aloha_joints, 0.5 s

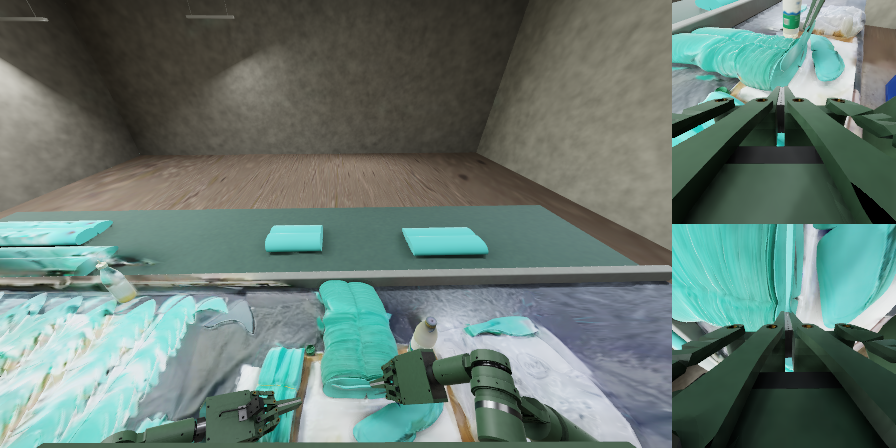R joints 114 -81 32 119 24 -92 -27, 359 -109 105, 23 43 -87, -96 -5 -28, 0. L joints -56 -70 139 -139 -3 49 21, 319 108 98, 36 -73 -58, -90 -44 0, 0. Torso joints 252. Base. Camera 107 -1 799, 83 0 -55, 0 -100 0
[-0.972, -1.219, 2.424, -2.428, -0.060, 0.864, 0.372, 0.00, 1.982, -1.420, 0.551, 2.073, 0.422, -1.608, -0.466, 0.00, 0.252, 0.000, 0.000, 0.000]

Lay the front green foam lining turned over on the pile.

[-0.979, -1.200, 2.437, -2.426, -0.049, 0.852, 0.349, 0.00, 1.596, -1.120, 0.340, 2.238, -0.226, -1.173, -0.463, 0.00, 0.252, 0.000, 0.000, 0.000]
